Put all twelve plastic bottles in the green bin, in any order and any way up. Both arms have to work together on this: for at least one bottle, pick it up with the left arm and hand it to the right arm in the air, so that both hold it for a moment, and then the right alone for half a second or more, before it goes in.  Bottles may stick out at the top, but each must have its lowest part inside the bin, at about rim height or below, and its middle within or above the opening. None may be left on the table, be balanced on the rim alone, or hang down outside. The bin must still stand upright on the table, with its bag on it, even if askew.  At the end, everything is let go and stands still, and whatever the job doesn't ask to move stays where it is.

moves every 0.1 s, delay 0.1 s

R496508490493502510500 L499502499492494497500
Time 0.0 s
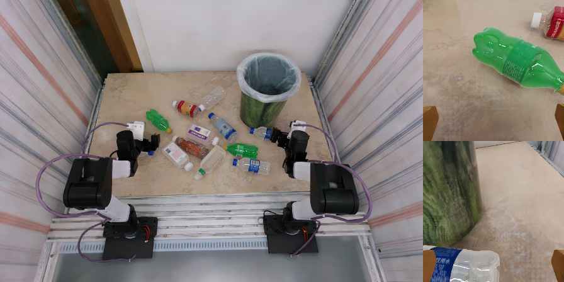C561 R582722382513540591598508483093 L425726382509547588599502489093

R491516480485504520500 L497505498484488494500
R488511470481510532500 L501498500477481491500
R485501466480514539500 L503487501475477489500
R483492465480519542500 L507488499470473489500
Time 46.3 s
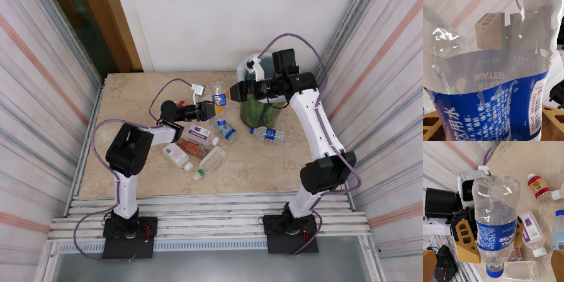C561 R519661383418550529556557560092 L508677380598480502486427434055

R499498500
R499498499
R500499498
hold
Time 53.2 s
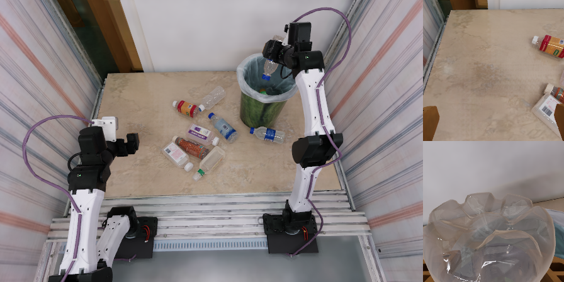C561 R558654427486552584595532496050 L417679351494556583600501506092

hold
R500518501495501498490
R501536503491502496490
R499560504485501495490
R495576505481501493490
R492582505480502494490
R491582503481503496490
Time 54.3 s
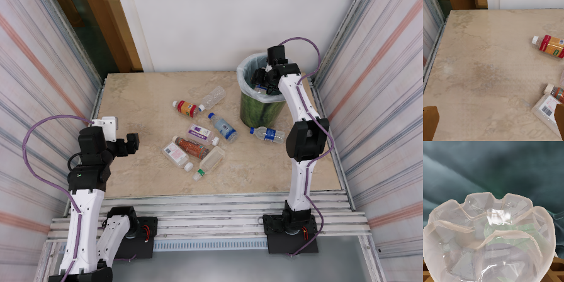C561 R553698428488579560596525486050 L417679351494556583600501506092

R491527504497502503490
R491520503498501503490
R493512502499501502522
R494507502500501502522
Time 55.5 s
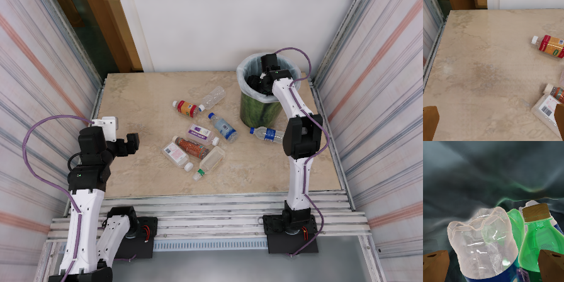C561 R550708429487582556595527482070 L417679351495556583600501506092

R507495500
R507495500
R507495500
R506495500
R506495500
R505495500
R505495500
R504495500
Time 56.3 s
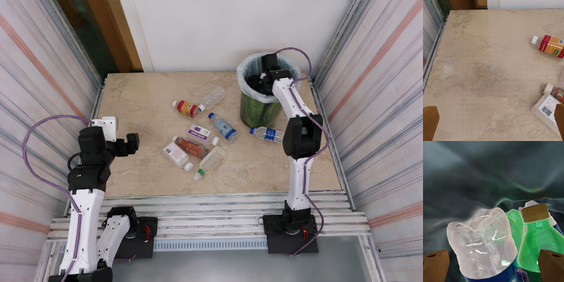C561 R551708429488582556595527482071 L417679351495556583600501506092

R502495499
R501496499
R501495499
R501496499
R500496499
R501496499
R501496499
R500496499
R500495500
R500495500
R500496500
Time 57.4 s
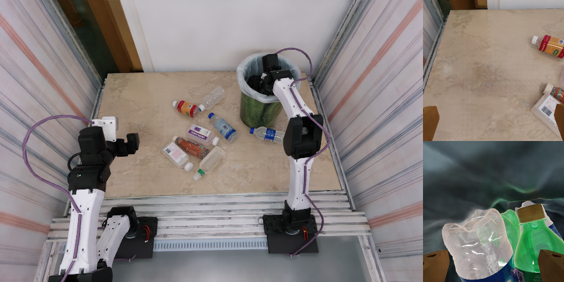C561 R552708429488582556595526481071 L417679351495556583600501506092

R500496500
R499498500
hold
hold
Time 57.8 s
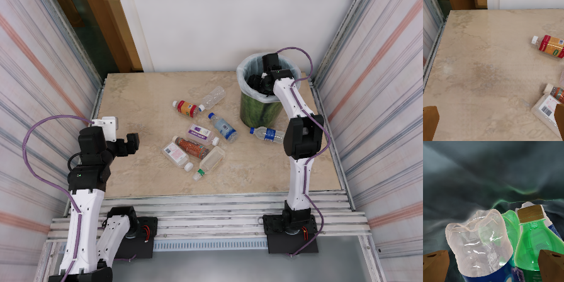C561 R552707428488582557595526482071 L417679351495556583600501506092

hold
R512484490497498491500
R525468480495496483500
R527444474496492475500
R526430470498489471500
R521418460501487471500
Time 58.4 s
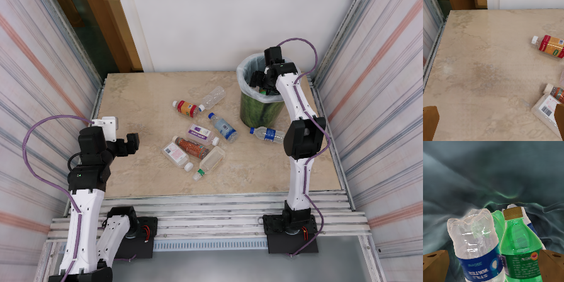C561 R556695426498582557598513485071 L417679351495556583600501506092

R517413450503487473500
R511426437500487481500
R509437432498488489500
R512469423488494508520
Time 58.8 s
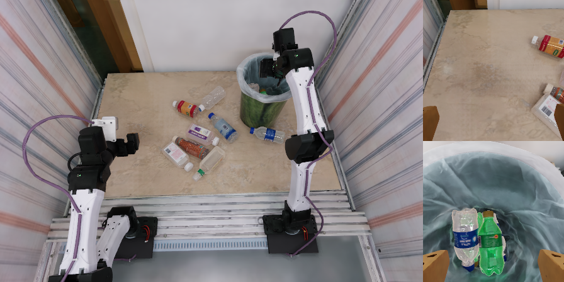C561 R561665414508576565600493496071 L417679351495556583600501506092

R513494419480500525520
R518514423475507539511
R519523429473514547500
R515525445477519548500
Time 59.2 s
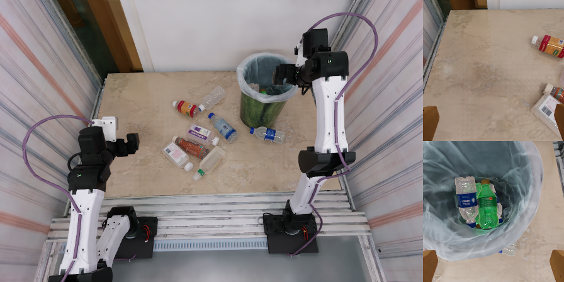C561 R571657390496582557599511491090 L417679351495556583600501506092

R511524458480521548500
R510528467480525545500
R512530472480528544500
R513538478479531540500
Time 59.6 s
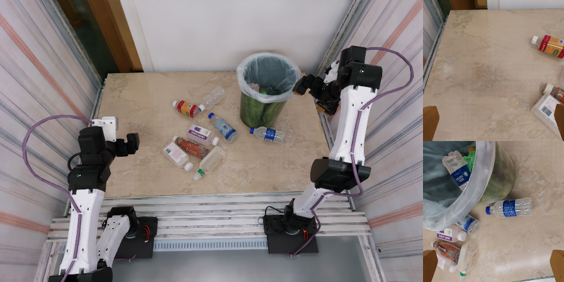C561 R583665376477586546580544459090 L417679351495556583600501506092

R514542482478533538500
R515549497478535534500
R518554512479537531500
R512559521477539528500
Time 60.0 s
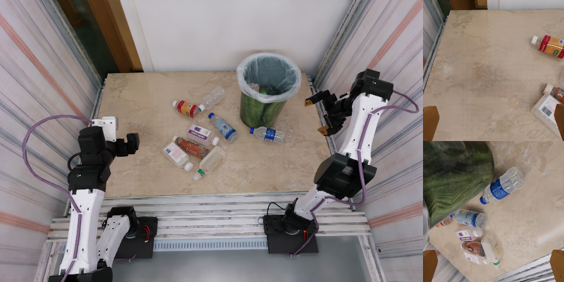C561 R591680368465586537543549424090 L417679351495556583600501506092

R507566525472540528500
R497571529469540526500
R488572531468540524500
R480574530469536519500
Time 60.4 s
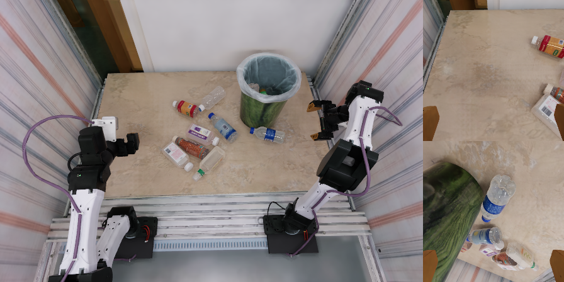C561 R595698373461587530500532405090 L417679351495556583600501506092

R474576527471532515500
R475563513477520511500
R477548501483510507500
R486529496488505505500
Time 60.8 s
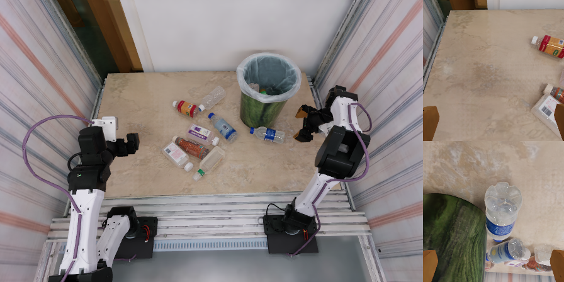C561 R588716380458588521474510404090 L417679351495556583600501506092

R491521496491503504500
R494517495492502504500
R493517494492501505500
R493517492491500505500
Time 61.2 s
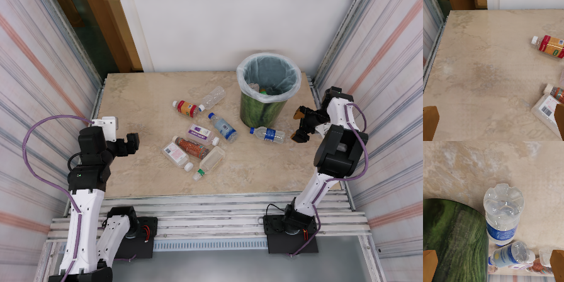C561 R587717381458589521471509405090 L417679351495556583600501506092

R493517492491500505500
R493516492492500505500
R493511492493500504500
R493504493496500503500
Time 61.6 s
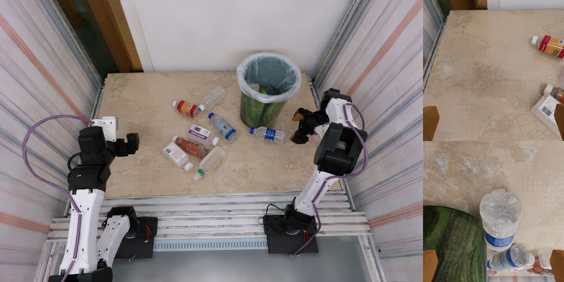C561 R587721380457589517470504405090 L417679351495556583600501506092

R495500496498500503500
R496499497
R498498498
R498499499
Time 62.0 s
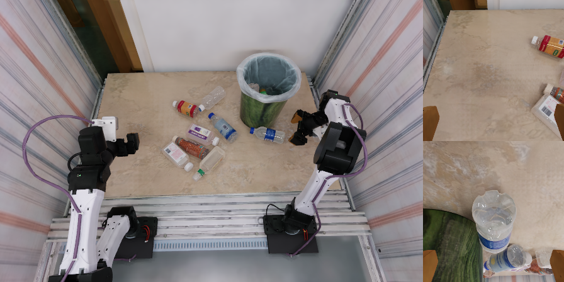C561 R585722379456588515470501404090 L417679351495556583600501506092

hold
hold
hold
hold
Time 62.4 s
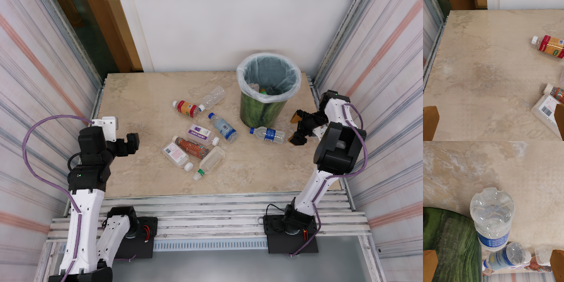C561 R585722379454588515470501404090 L417679351495556583600501506092

hold
R496514508502500499495
R492528517504501498495
R483541522504500498500
R477547526506500498500
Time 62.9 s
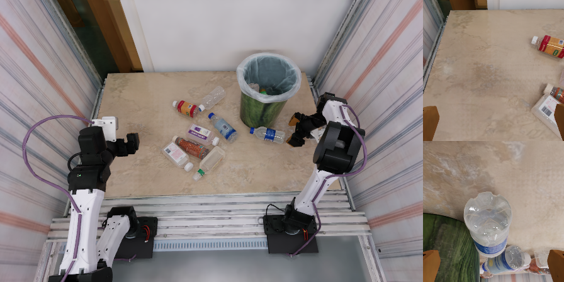C561 R583727379454588513470498405086 L417679351495556583600501506092

R478540523506500498500
R483532521506501498500
R487523518506501498500
R488520513504500498500
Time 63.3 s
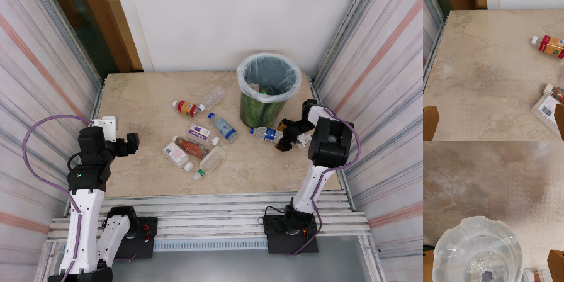C561 R574740380453588510472496404086 L417679351495556583600501506092

R492513510503500498460
R497507510504500498460
R501503511504501498460
R503502510504501498460
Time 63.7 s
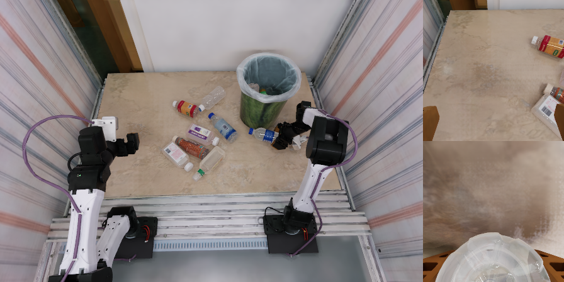C561 R571744381453588510472496404053 L417679351495556583600501506092

R503502509504500498460
R502502509504500498460
R502502508504500498460
R503478500502498500490
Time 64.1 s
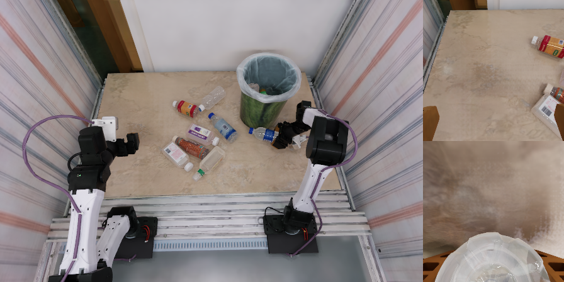C561 R571744382453588512472498404052 L417679351495556583600501506092

R504455491501495501490
R505444475503490506490
R506436463507484511490
R509436441515480517490
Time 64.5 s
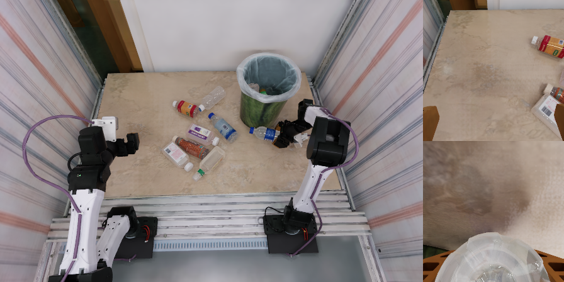C561 R572738380451587510476498403052 L417679351495556583600501506092

R507443423520477522490
R501449416526478523490
R496449424534480521490
R490447439542482516490
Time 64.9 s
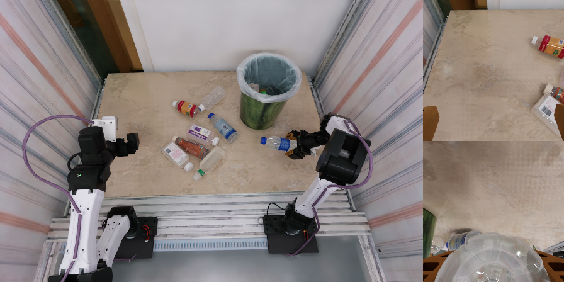C561 R579726359436575515490512401052 L417679351495556583600501506092

R487445448548485512490
R485444459549486504490
R485444466549487497490
R488437484545480484490
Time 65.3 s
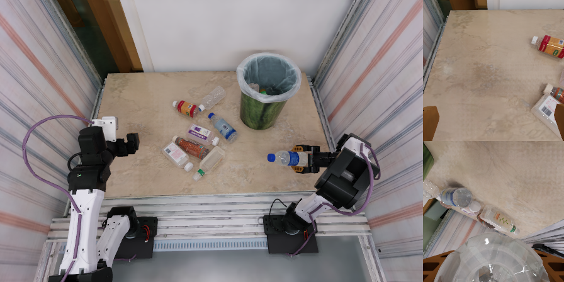C561 R579716344427559535499550413052 L417679351495556583600501506092

R490432496540476473490
R492430508532473465490
R492432511525473460490
R491436513523474459490
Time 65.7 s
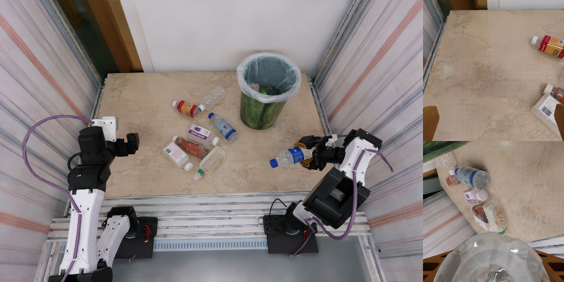C561 R578697346436563544535575444052 L417679351495556583600501506092

R492438516524476459490
R496441522526477460490
R500443528528477460490
R504445534529478459490
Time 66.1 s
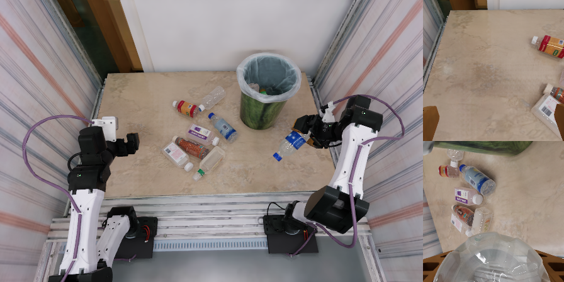C561 R574677354450574545574563477052 L417679351495556583600501506092

R507447538528479458490
R507446538527480456490
R507441536528481454490
R505437534528482453490
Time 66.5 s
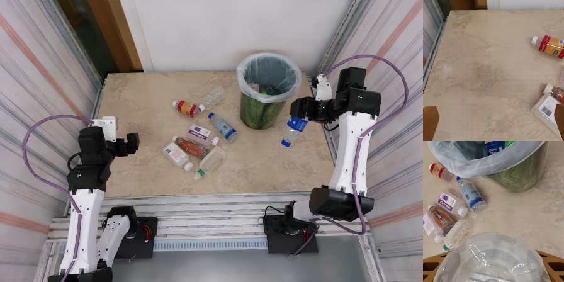C561 R571661365466578554594533510052 L417679351495556583600501506092

R505435534528483453490
R502433541531485453490
R500432546532487453490
R491436557534489456490
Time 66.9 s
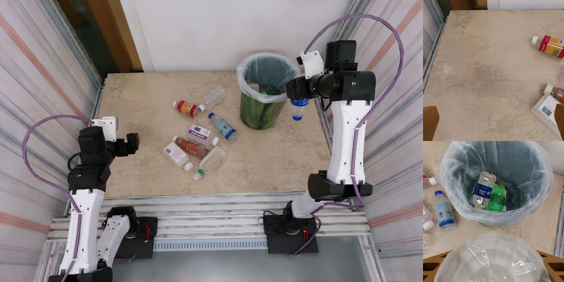C561 R566643378484571569593488535052 L417679351495556583600501506092

R484435570537489459490
R477461579532490471490
R472481586527491481490
R472509579517492492490
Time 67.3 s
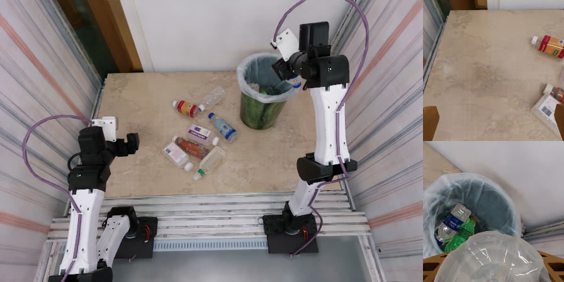C561 R556636398491557581576451543052 L417679351495556583600501506092

R470526574511491499490
R482522550507496502490
R492507531507499504490
R497484514510500504490
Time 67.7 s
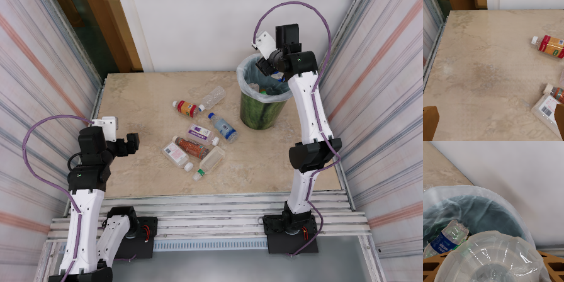C561 R549654418489560579571449549052 L417679351495556583600501506092

R499471508512500504490
R499471506511500503490
R500473505510500503490
R500473504510500503490
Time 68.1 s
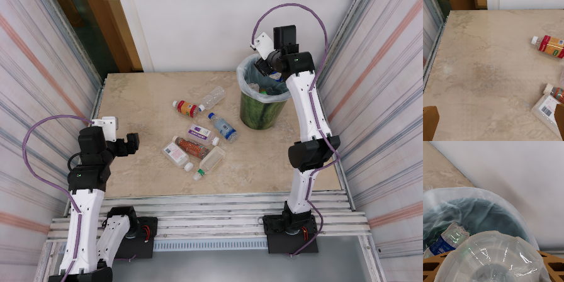C561 R548655419488560579571449549052 L417679351495556583600501506092

R500473504510500503490
R500475504509500502490
R500478502508500502490
R501481500506500501490
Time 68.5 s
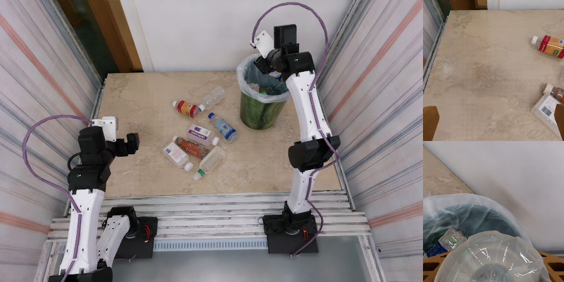C561 R548653421487556582572448547052 L417679351495556583600501506092

R501486498504500501490
R501489496
R501492496
R501494496
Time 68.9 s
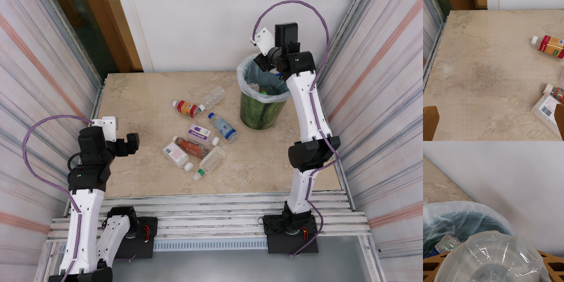C561 R547650421487553583572447545052 L417679351495556583600501506092

R501494496
R500495496
R500496497
hold
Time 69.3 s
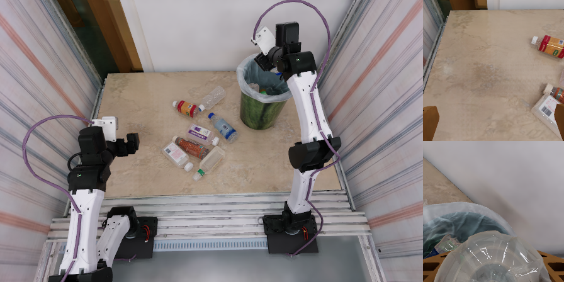C561 R548649421487552584572447544052 L417679351495556583600501506092

R501502500
R501505500
R500505500
R500505500
R500505500
R500505500
R500505500
R500505500
R508525503492504502490
R515545506486508504490
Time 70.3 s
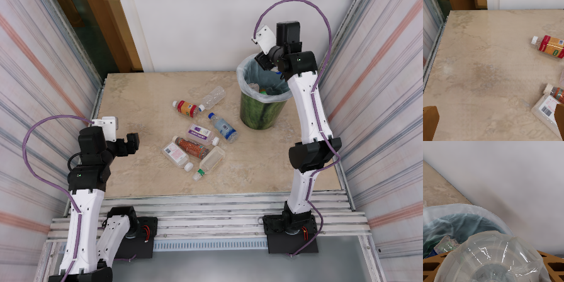C561 R548648420486552585572447544052 L417679351495556583600501506092

R522572510479512505490
R527596513473515505490
R529611516470517504490
R530618517469518502490
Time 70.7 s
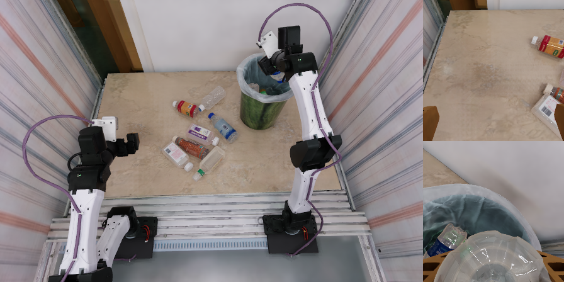C561 R554660422492562578580457543052 L417679351495556583600501506092

R528604514474516500490
R526587509479514499490
R523565505485511497490
R520552504488509496490
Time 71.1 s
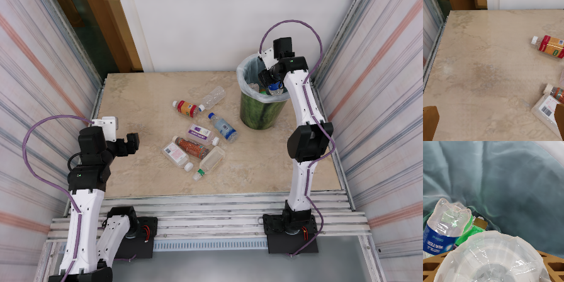C561 R560685427498577563586469540052 L417679351495556583600501506092

R516542503490506496520
R512537502491504496520
R510532501492503496518
R510529500493503496500
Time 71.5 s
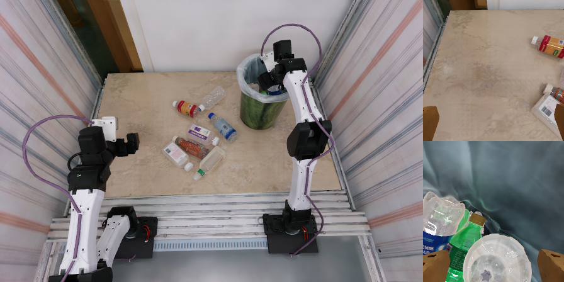C561 R562689427500580561588471538070 L418679351495556583600501506092

R510529500493503496500
R509529500493503496500
R500519504497499498500
R489506508501495500500
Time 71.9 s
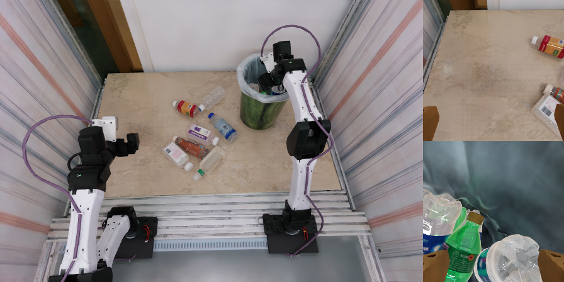C561 R563692428502581559588470537070 L418679351495556583600501506092

R488496507504495501500
R489491507505495501500
R491491507505496501500
R492491506504496500500
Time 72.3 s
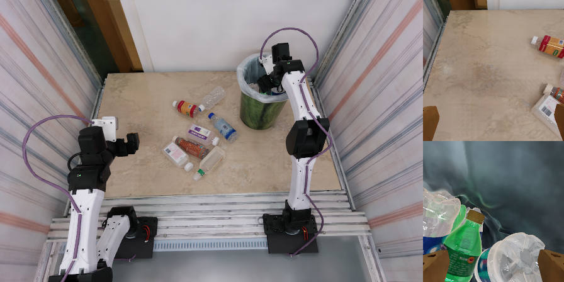C561 R563695428503582558588470538070 L418679351495556583600501506092

R492492505504496500500
R492492505504496500500
R492492505504497501500
R493494503503497501500
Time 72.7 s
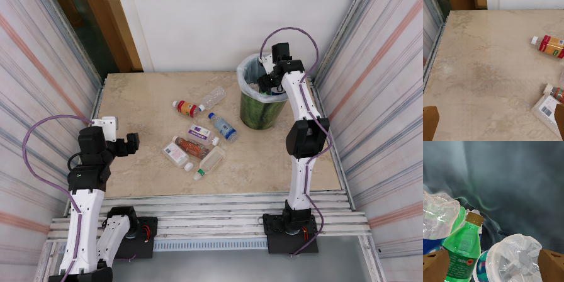C561 R563694429503581559587469538070 L418679351495556583600501506092

R494495502
R496496500
R498497499
R499497499
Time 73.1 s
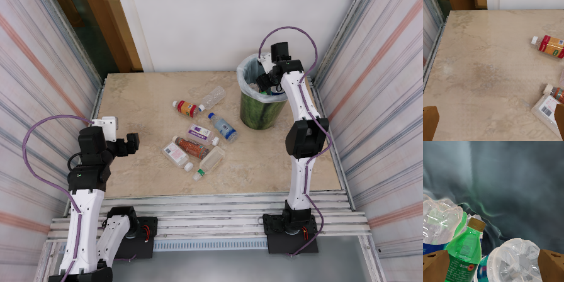C561 R562694430501580560587469539070 L418679351495556583600501506092

R500497499
R500498499
R500498499
R501498499
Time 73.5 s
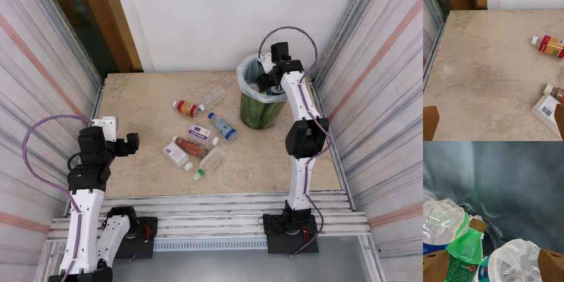C561 R561694430500580560587470540070 L418679351495556583600501506092

R501498499
R501498499
R501498499
R501498499
R501498499
R495477485499501505500
R490456471498502509500
R481434456499502513500
R473416444501503514500
R470418435502505510500
